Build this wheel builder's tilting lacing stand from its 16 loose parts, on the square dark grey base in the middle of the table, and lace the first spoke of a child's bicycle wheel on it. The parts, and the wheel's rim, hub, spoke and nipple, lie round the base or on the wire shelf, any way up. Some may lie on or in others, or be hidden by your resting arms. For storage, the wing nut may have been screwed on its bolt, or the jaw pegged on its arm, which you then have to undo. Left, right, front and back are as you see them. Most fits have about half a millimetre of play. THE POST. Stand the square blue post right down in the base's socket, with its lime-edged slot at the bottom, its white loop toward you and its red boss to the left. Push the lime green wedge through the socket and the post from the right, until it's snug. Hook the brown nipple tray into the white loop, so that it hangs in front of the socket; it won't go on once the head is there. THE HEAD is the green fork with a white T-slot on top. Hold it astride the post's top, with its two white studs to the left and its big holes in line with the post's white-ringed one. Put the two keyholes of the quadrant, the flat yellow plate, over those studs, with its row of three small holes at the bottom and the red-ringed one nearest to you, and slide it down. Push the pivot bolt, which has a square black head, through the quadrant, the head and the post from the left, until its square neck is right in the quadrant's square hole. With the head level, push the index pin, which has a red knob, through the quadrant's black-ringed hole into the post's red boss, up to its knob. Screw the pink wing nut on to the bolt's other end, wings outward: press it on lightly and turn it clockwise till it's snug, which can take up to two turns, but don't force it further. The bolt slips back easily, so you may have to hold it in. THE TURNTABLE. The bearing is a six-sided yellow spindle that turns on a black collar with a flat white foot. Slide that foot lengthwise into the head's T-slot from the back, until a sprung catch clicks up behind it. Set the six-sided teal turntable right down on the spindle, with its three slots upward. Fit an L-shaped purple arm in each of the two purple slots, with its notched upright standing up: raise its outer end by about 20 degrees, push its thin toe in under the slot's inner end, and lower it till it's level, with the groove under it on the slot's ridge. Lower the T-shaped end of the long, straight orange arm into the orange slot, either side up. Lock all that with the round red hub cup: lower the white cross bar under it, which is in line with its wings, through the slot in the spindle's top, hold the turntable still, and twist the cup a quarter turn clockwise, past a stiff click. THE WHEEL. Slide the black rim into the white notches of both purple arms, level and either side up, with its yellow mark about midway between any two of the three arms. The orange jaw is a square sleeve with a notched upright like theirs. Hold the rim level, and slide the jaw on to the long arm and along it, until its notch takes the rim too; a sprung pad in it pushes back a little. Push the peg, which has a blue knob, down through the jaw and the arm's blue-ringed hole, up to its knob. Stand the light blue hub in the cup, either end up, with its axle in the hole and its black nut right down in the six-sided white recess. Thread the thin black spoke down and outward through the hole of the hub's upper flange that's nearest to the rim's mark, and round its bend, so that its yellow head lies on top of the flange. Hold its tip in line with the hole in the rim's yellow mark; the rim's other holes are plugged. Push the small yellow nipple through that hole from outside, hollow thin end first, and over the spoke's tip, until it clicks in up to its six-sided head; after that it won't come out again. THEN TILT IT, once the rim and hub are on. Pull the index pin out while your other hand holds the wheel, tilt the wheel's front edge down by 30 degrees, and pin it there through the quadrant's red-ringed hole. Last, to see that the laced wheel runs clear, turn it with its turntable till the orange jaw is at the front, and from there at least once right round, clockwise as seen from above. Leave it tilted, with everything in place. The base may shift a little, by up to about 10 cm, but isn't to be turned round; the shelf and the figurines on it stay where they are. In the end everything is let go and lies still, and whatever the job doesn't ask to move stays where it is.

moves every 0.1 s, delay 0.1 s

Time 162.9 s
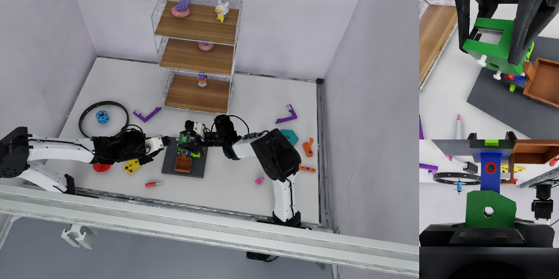C557 R471766422403523511489503401053 L456765415560561552530543415021

R514509495496500496517 L496508501494499506500
R529501494496500497500 L494512504491497510500
R535493493496501498500 L493513506490496511500
R541479499495505499500 L488517508487493513540
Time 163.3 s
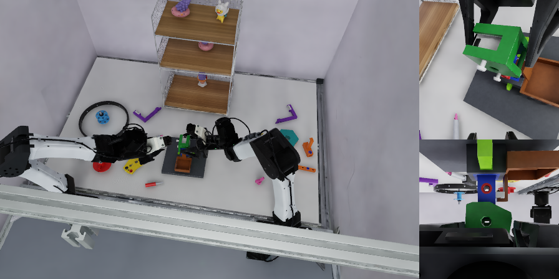C557 R475772421405528511488499401069 L457765415558565549528541413021

R540470503495508500500 L483521506485492515540
R532472501495507500500 L484518504486493514540
R534475504491510499500 L481518503485492514518
R535478506487514499500 L477518502484492515512
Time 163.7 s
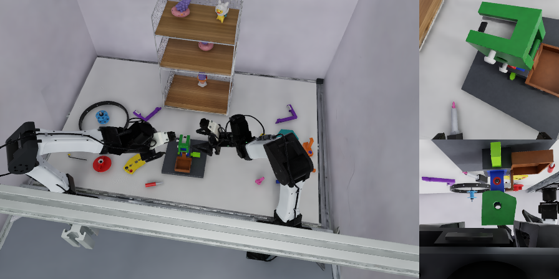C557 R488765424406528520479497402069 L455768418546577544528535410075

R531483504486513499500 L479516501486492514500
R535480505486517499500 L476516500485491515500
R537479505486519499500 L473517498483490517500
R530485503487515499500 L476514498486492514500
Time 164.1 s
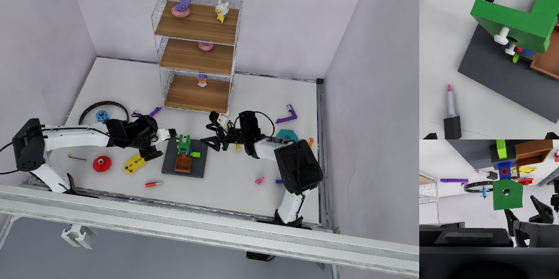C557 R496761426409531528467489406069 L452770419536585538530528409077

R534484503487517500500 L472515497484490515500
R537486502486519500500 L467517492482489517500
R544488499484523499500 L464518491479487519500
R548486497484525498500 L461520490477486521500
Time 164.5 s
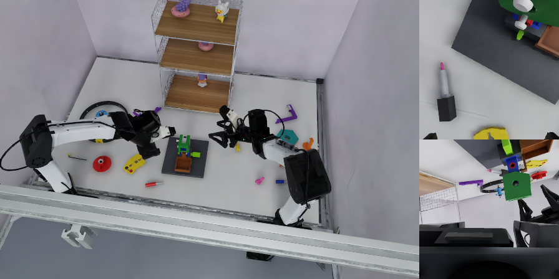C557 R505756428415534540453481414069 L448773420522593529534520408077

R544494490483524494500 L460520488477485521500
R541505485482523490500 L460518487477485521500
R537515477480521486500 L462514486478485520500
R537519473480521483500 L463511486479484520500
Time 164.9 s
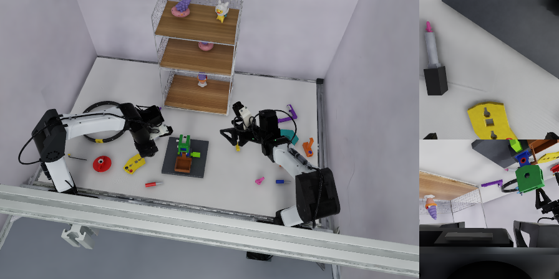C557 R517752427426542553435476428069 L441777420504599513543510410077

R537519468481519481500 L464510485480484519500
R537517464483518481500 L466509486480484518500
R537512461485516480500 L467515486482485517500
R538508460487515480500 L468522486483486516500
